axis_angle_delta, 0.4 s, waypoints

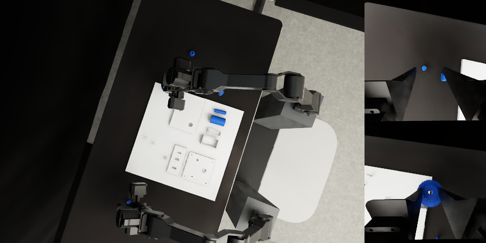R 531 -109 90, 55 14 -82, 25 -97 0, 29. L 504 369 61, 51 12 -85, 28 -96 3, 57. Camera 414 40 1196, 2 -4 -100, -93 -38 0

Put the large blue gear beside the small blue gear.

right position: -4.0 -7.6 -4.4; rotation: -0.01 0.00 -1.00 7.0; gripper: 2.2
left position: 0.0 0.0 0.0; gripper: 5.7
